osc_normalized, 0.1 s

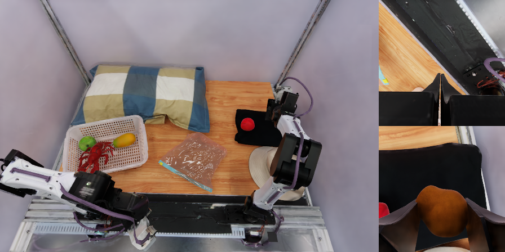R 434 -463 130, 72 -27 -64, -21 -96 17, 55. L -25 106 201, -10 -38 -92, -72 66 -20, 0. Camera -149 -38 919, 54 -1 -84, 2 -100 2

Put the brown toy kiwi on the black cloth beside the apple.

[0.008, -0.062, -0.044, 0.016, -0.018, -0.037, 0.70, 0.000, 0.000, 0.000, 0.000, 0.000, 0.000, 1.00]
